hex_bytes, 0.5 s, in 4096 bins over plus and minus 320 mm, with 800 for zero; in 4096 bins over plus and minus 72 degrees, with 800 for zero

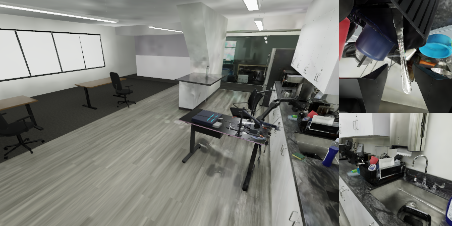R 1756 796 1924, 82 55 -18, -8 42 91, 43. Camera 1143, 0 40 92, 100 0 0

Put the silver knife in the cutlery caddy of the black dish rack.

8368176E07D77EB7DE81D
